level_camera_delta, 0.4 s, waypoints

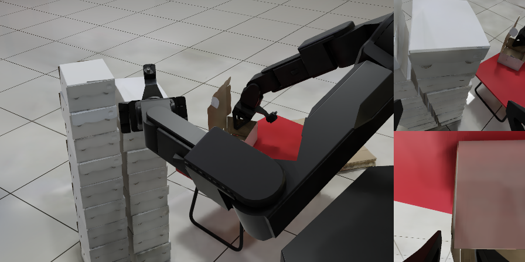R 132 825 1509, -32 93 15, -40 1 -91, 31. L -109 530 1018, -14 47 87, 99 -2 17, 99. Camera 871, -1 49 87, 100 1 0

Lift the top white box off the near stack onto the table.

R515448484499496501511 L494498496500499500501
